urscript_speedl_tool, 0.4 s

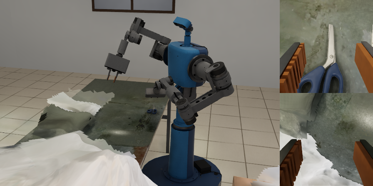R -177 597 1879, -34 90 -29, 92 37 8, 36. L 101 784 2074, -3 56 83, 100 1 4, 35. Camera 904, 0 34 94, 100 0 0

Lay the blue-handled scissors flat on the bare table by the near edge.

halt
